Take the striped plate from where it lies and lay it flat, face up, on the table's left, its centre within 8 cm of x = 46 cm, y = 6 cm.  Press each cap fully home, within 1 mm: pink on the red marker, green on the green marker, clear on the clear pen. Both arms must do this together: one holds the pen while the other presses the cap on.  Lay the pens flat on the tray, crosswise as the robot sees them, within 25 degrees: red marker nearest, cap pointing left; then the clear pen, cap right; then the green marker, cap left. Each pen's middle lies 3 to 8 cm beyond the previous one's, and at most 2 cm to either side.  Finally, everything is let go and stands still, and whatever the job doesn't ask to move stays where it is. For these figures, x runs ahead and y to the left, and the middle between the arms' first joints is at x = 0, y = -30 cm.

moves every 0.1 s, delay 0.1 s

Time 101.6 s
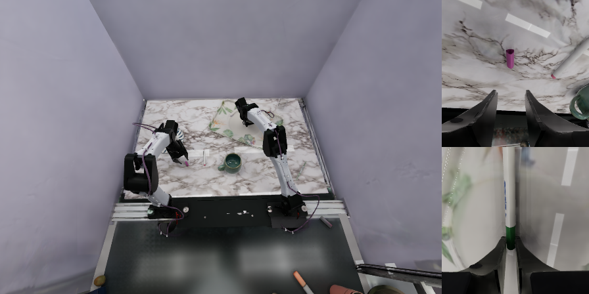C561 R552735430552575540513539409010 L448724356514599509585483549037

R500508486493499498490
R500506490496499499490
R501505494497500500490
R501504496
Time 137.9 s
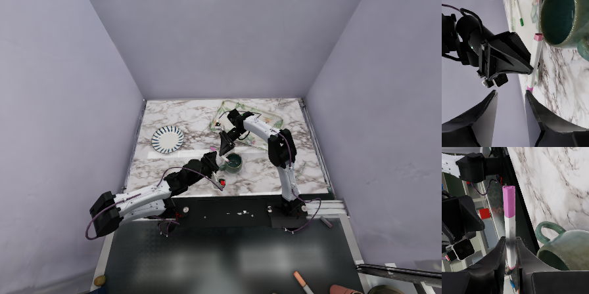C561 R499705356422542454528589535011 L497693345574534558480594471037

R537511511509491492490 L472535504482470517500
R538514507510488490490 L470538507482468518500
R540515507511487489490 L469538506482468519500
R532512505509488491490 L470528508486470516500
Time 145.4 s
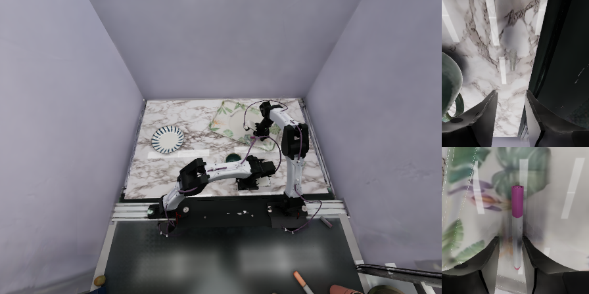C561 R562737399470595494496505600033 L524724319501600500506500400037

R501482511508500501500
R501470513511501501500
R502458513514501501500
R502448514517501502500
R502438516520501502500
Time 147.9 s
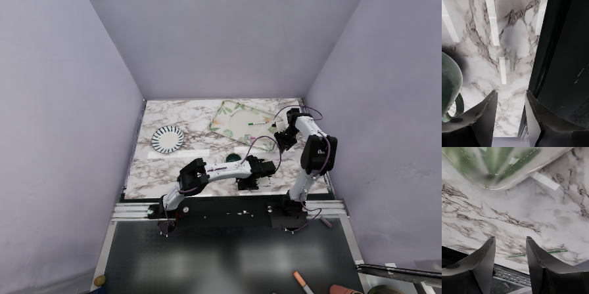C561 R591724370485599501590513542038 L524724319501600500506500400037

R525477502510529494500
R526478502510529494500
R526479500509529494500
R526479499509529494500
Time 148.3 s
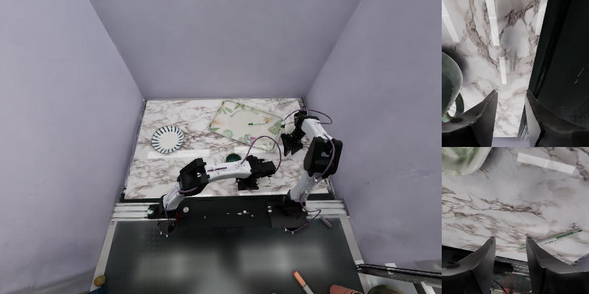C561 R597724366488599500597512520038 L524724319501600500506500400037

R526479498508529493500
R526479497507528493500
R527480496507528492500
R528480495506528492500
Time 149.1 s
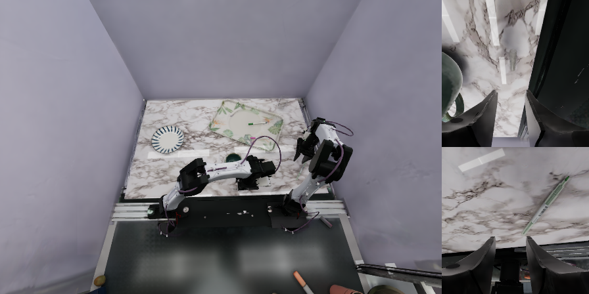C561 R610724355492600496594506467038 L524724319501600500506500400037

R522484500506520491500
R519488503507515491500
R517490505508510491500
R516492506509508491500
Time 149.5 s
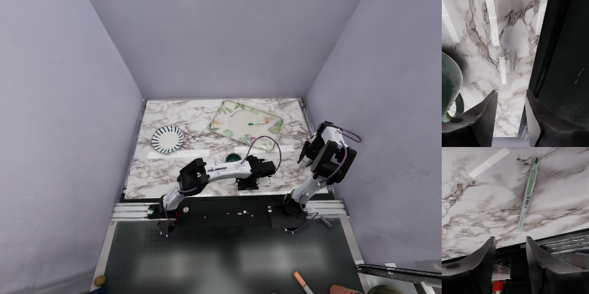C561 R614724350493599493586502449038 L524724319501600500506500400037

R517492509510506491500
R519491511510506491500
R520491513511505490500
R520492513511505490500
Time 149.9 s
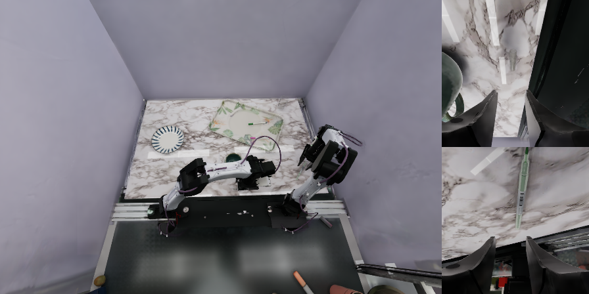C561 R615726347491599490583502445038 L524724319501600500506500400037

R519492513511504490500
R518490515511503490500
R517488517511502490500
R516487518511502490500
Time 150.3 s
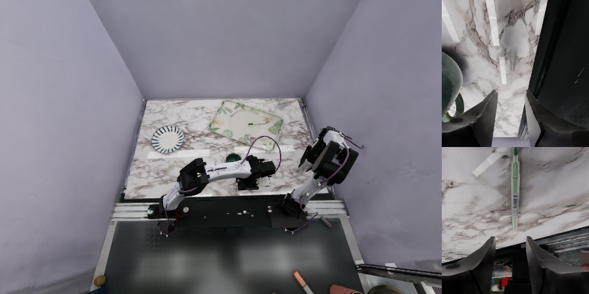C561 R616728346491599490582501442038 L524724319501600500506500400037

R515487518511502490500
R515487517511501490500
R514487516510501491500
R511489513508501493500
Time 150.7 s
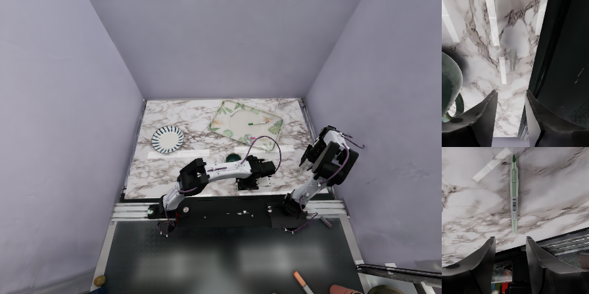C561 R618726348496600496581500442038 L524724319501600500506500400037

R507494509505501496500
R504498506
R503499504
R502499503
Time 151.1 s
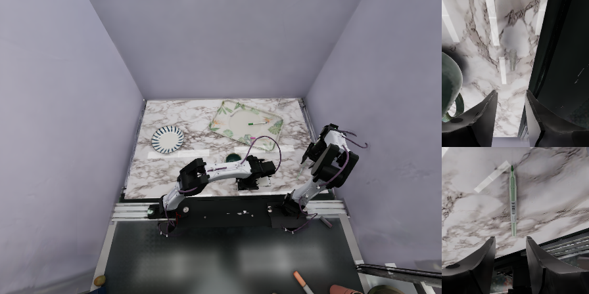C561 R619725350500600499581500441038 L524724319501600500506500400037

R501499502
R501499502
hold
hold
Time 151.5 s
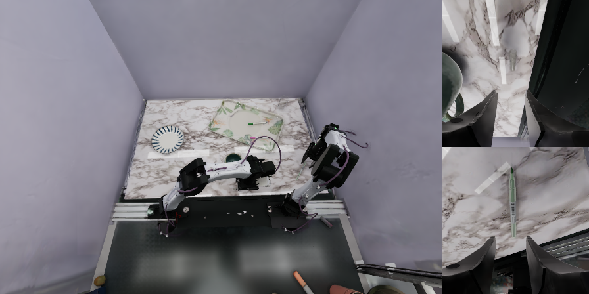C561 R620724350500600500581500441038 L524724319501600500506500400037

hold
R499501499
R499501499
R499501499
R499501499
R499501499
R500511499501500499500 L499510499501502498500
R502521500504500497500 L499521499501504496500
R502521500504500497500 L498520499501504497500
R500526497504500497500 L501520500502504495500
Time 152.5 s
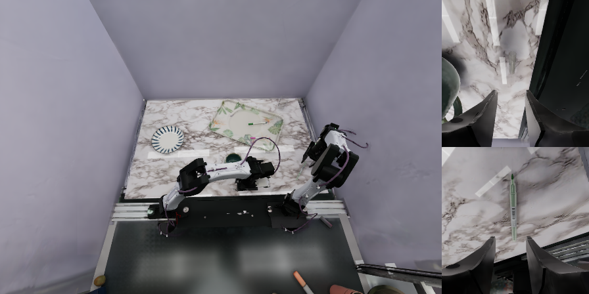C561 R620727351502600502581500441038 L522729318499600500505500400037

R501523499505500497500 L507515501503504493500
R501520499505499497500 L506513501502504493500
R501518498502499499500 L505512501502503496500
R501516500500499500500 L505510502501502497500
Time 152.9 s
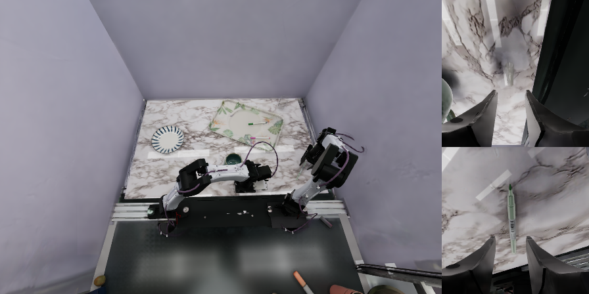C561 R620732351503600505580501440038 L522733318502600500502500400037

R499516499498499501500 L504510502501501499500
R497519496495499502485 L501513501500501501485
R497519495495499503485 L500515500500501502485
R498514496496499502489 L499515500500501502489
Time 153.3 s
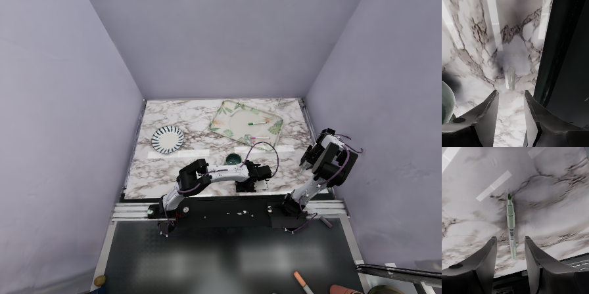C561 R621735351502600504580500440029 L524734319504600501502501400029

R499512497497499501500 L499518500500501503500
R499512498497499501500 L499519500500501503500
R499511498497499501500 L499518500500501504500
R500509498 L499516500500501503500
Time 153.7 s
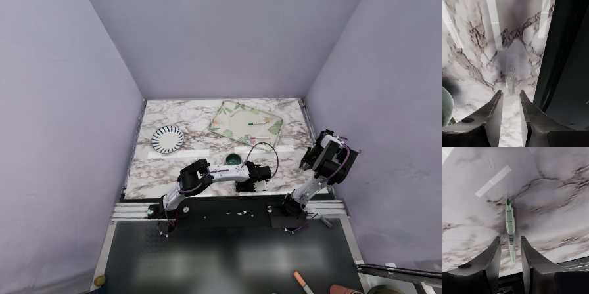C561 R620738350500600501580500440024 L524736319502600501502501400023

R500506500 L500512500
R501504500 L501509501
R501504500 L501508501
R501504500 L501508501
R501504500 L501507501
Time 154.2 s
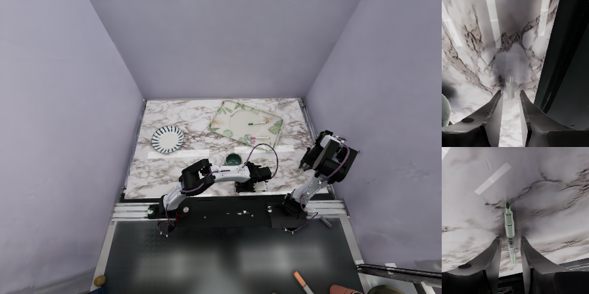C561 R620739350499600499580500440024 L523738318501600500501500400023

R501504500 L500506501
R501504500 L500504500
R501503500 L500504501
R501503500 L500504501
R502503500 L500504501
R502503500 L500503500
R502503500 L500503500
R501503500 L500503500
R501503500 L500503500
R501503500 L500503500
R501503500 L500503500
R501503500500500500477 L500503500500500500477
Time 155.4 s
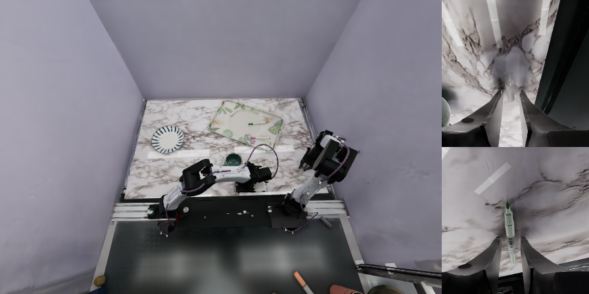C561 R620739350499600499580500440024 L523738318500600500501500400023

R502503500500500500477 L500503500500500500477
R500503501501500500485 L500503501500499500485
R498503501501499501492 L500503501500499500492
R498503502501499501492 L500503501500499500492
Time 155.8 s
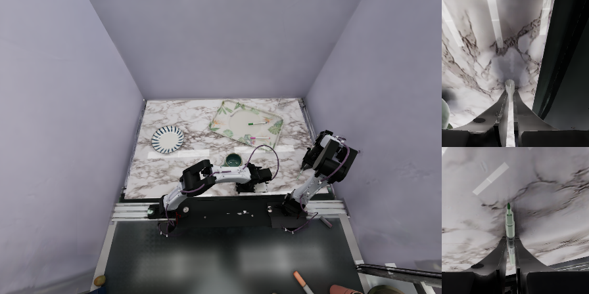C561 R621739350501600498580498440008 L524738318500600501500501400008

R498503501501500501492 L500503501500499500492
R499495502504500499492 L500494501500499498492
R499486502507500497492 L500486501501499496492
R499475502511500495492 L500475501502499493492
R499464503515500493492 L500465501502499490492
R487452501512498498492 L501455501505504485492
R474447497506497506492 L502445501507509481492
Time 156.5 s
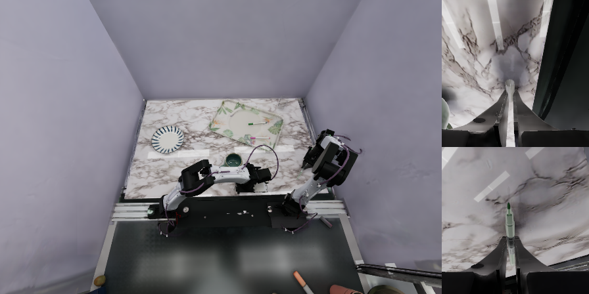C561 R622734351506600506580499440008 L523738318503600501500501400008

R459455492499495513492 L502443503508512480492
R449460491496495516492 L503446505508513480492
R443463489495495517492 L503454504508513482492
R441463486495497517492 L500460506507512484492
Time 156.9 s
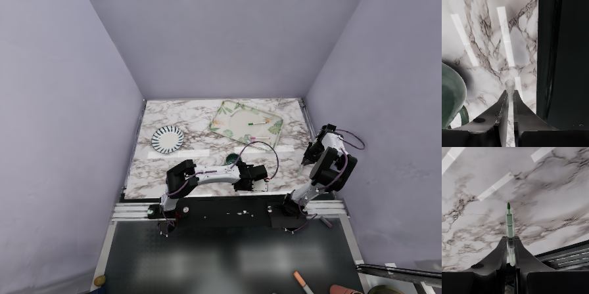C561 R615725352499600508583505445008 L524726319520598506491508401008

R442462487496498517492 L500461508507512484492
R442461487497499516492 L501459510507512483492
R442462487496499516492 L501459512508513483492
R442462487496500516492 L500461516507512482492
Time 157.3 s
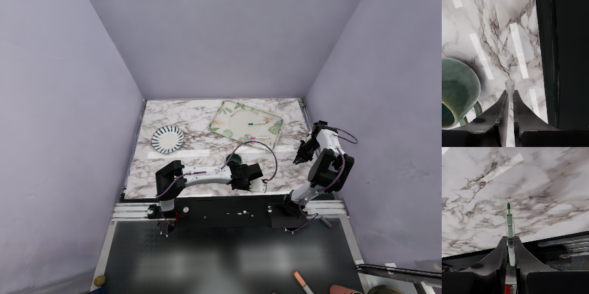C561 R601719351486599503585513449008 L524721320532594509480516403008

R443461487496500517492 L499463518507512482492
R443461486495500517492 L499465519506512482492
R443460485495500517492 L500466518506513482492
R443460485495500517492 L501466518506514481492
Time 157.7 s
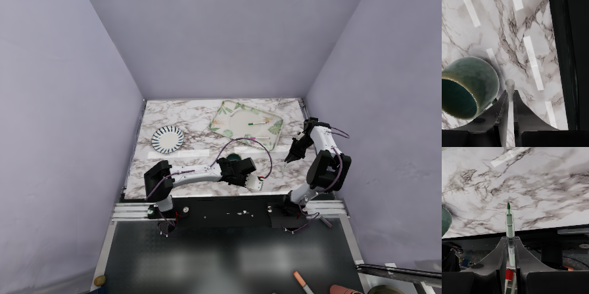C561 R587713351475597498585521452008 L523715325544589512473525407008

R444460484495500517492 L501468518506514481492
R444460484495501517492 L501469519506515481492
R445459484495501517492 L503469519506515480492
R445458484494500517492 L503470518507516480492
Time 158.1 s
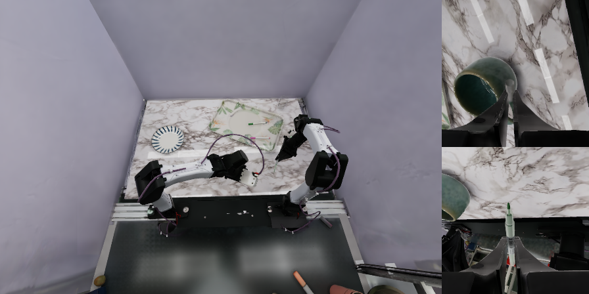C561 R571707350462592493584531455008 L522712333557582511467534412008

R445458484494500518492 L503470517507516480492
R446458484494500518492 L503469516507516480492
R446459483493500518492 L504468517507516479492
R447459483492500518492 L503469517508516479492
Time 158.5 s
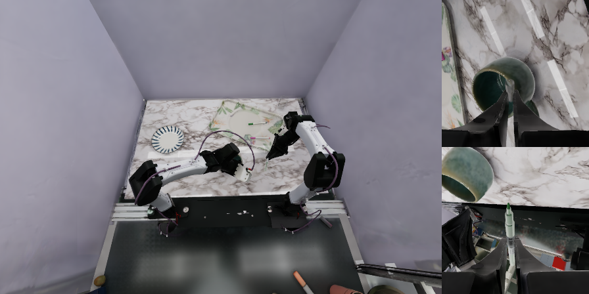C561 R559701349453587490582539458008 L521711339566575508462542417008

R447459484491500518492 L503469516508517479492
R448461484491500518492 L503468514508517479492
R448462484490500517492 L503467514508517479492
R449463485489499517492 L503467513508517479492
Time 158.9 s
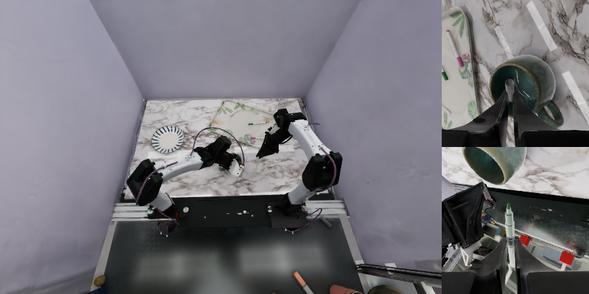C561 R544694347443581485578548460008 L520709346576565504460551424008

R448464488490499517492 L502469514509518479492
R448465491490499518492 L502471514508519479492
R452468492491500517492 L501476512507518481492
R456477497492500515492 L501478513507519481492
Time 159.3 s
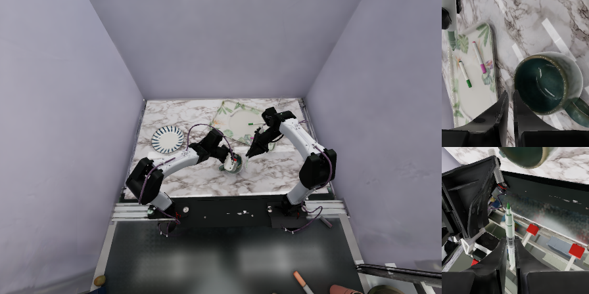C561 R530689345435572478574554460008 L519705354585553500461563433008

R461485500494501513492 L501476512508520480492
R469489501495501511492 L502473509508518482492
R479487499496501509492 L502470510508517482492
R488485496496501507492 L504465509508516482492
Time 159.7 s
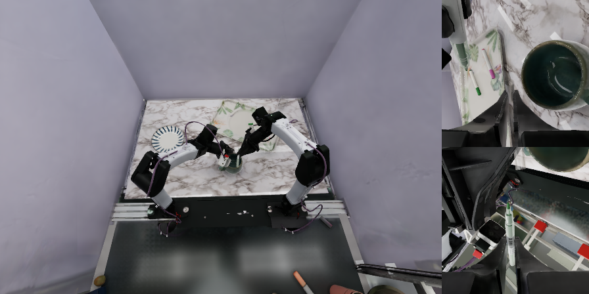C561 R520689347430567475570558458008 L518706360590543491460570440008

R493484494496501506492 L504464510508515482492
R495484492496500505492 L502468508507514484492
R495485491496500505492 L501471503505511487492
R496485491496500505492 L504471499504510489492
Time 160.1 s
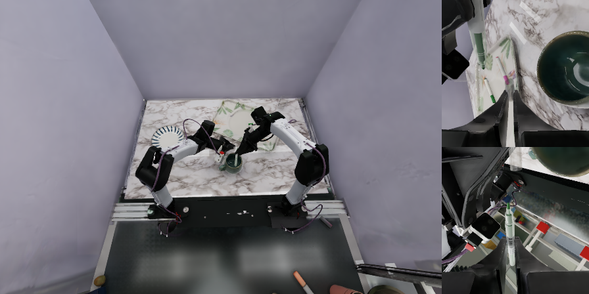C561 R519689348428566476569559458008 L519703364593534484463578449008

R497486491496500505492 L505470496503508490492
R498488493497500503492 L507470497503508491492
R500490494 L507471497503507491492
R501493495 L507472497502507492492
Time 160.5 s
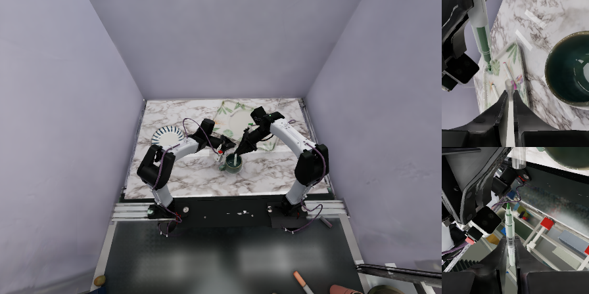C561 R517687347426562474566560455008 L520701365594529481465581453008

R502494497 L505475495501506493492
R502495498 L503477494500506494492
R501496499 L502478494500505495492
R501498500 L502479494500505495492
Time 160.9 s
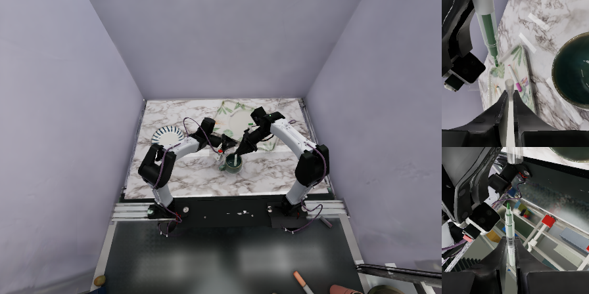C561 R518685345426561473566560454008 L522700366594527480466583455008

L501479494500504495492
R500501501 L501482494500504496492
R500502501 L499486495499502498492
R500502501 L499489497
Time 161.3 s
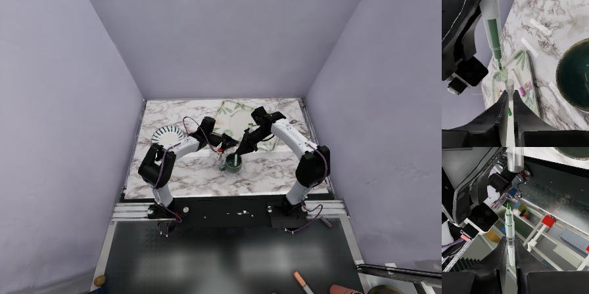C561 R518685345426561473566560455008 L522697365594524477468584456008

R500502501 L498492498
R500502501 L498495498
R500502501 L498498499
R500502501
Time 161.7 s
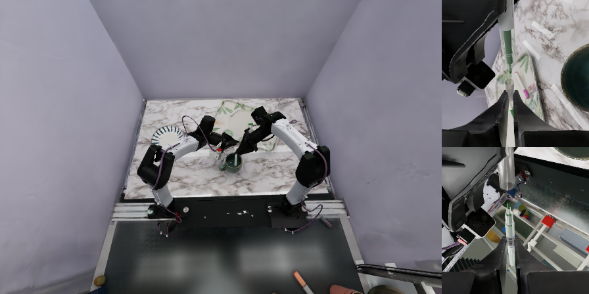C561 R518685345426561473566560455008 L522694364594523476468584457008

R500502501 L499503500
R500502501 L499503501
R500502501 L500502501
R500502501 L500502501
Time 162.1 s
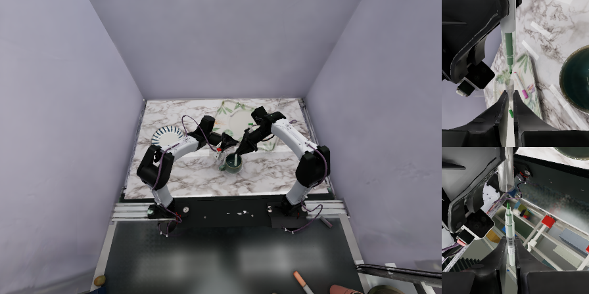C561 R518685345426562473566560455008 L522694364594523476468584456008

R500502501 L500502501
R500502501 L500502501
L500502501
L500502501
R500502501 L500501501501500500492
R500502502 L500501500
R500502502500501499492 L500501499501501499492
R500503503 L500501498
R500503503 L500501497501502499492
R500503504501502499492 L500500496501503498492
R500503503 L500500496502503498492
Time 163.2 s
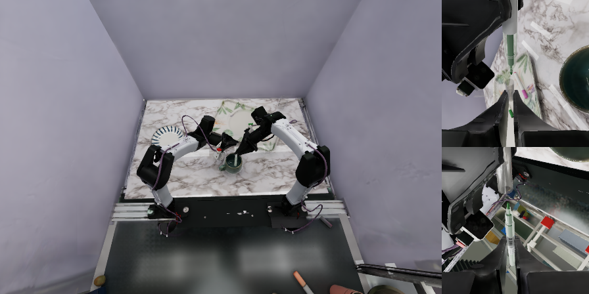C561 R518685346426562474566560455008 L522694364594523476468584455008

R500503503 L500500496502503498492
R500502502 L500500496501503498492
L500500496501503498492
L500500496501503498492
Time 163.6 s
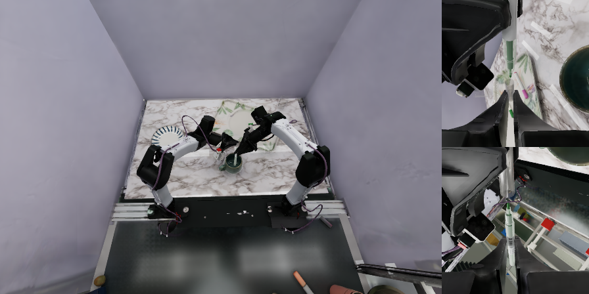C561 R518685346426563475566560455008 L522694364594523476468584456008

L500500496501503499492
L500501497
L499502498
L499502499
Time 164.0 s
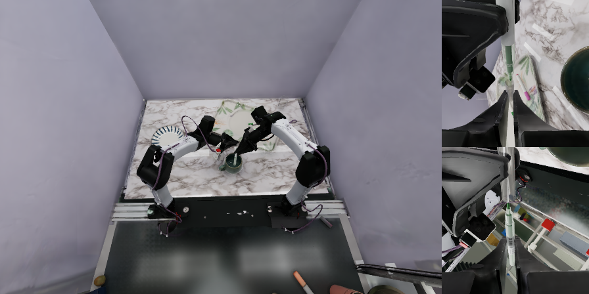C561 R518685347426563476566560455008 L522693363594522474468585458008

R501501499 L499503499
R501502499 L499502500
R501502499 L500502501
R501502499
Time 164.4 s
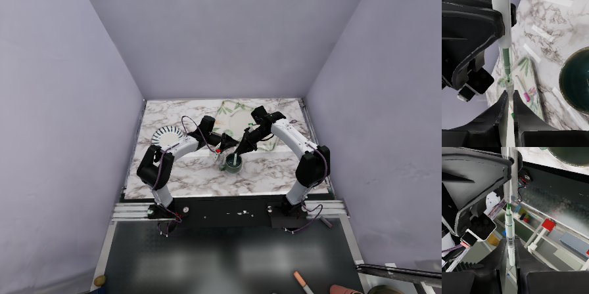C561 R517685347426563476566560455008 L522694362594522473468585458008

R501501498
R501501499
hold
hold
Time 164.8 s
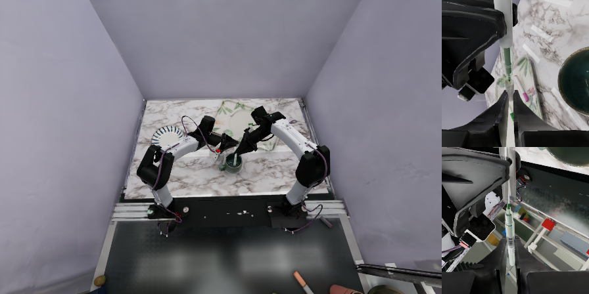C561 R518686347426563475566560455008 L522694362594522473468585458008

hold
hold
R501500499 L500500501
R501501499500500499492 L500500500499500500492
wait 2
R500500500 L500499498498501499492
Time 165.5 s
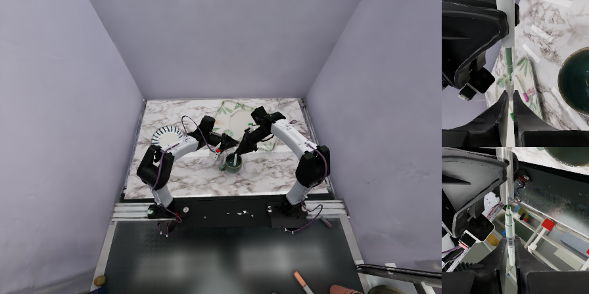C561 R518686346427563475566559455008 L522694362594522473468585458008

R501500501 L500498496498502499492
R501500501500500499492 L500498494497503498492
L500497493497503498492
L500498494497503498492
